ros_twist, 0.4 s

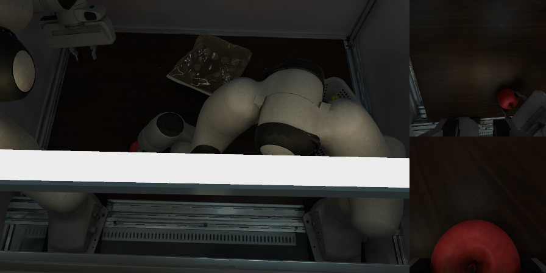R 197 216 56, 14 40 -90, 89 -46 -7, 66. L 401 376 273, -46 -12 -88, 4 -99 12, 27. Camera -298 19 1150, 45 -1 -89, 3 -100 2

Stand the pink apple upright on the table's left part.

right_twist: {linear: {x: -0.001, y: 0.003, z: -0.002}, angular: {x: 0.02, y: -0.01, z: 0.00}}
right_gripper: {position: 0.061}
left_twist: {linear: {x: 0.000, y: 0.000, z: 0.000}, angular: {x: 0.00, y: 0.00, z: 0.00}}
left_gripper: {position: 0.027}
